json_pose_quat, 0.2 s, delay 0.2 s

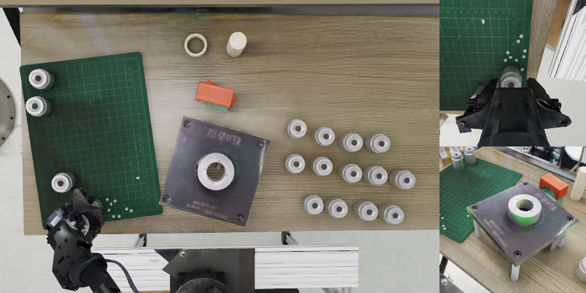R 159 191 57, -1 0 -100, -99 -13 1, 39. Camera 311 2 866, -5 -5 -100, -1 -100 5
{"arm": {"position": [0.159, 0.191, 0.057], "rotation": [0.002, 0.751, -0.660, -0.005], "gripper": 0.039}}

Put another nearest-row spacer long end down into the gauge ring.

{"arm": {"position": [0.164, 0.156, 0.099], "rotation": [-0.017, 0.747, -0.665, -0.004], "gripper": 0.044}}
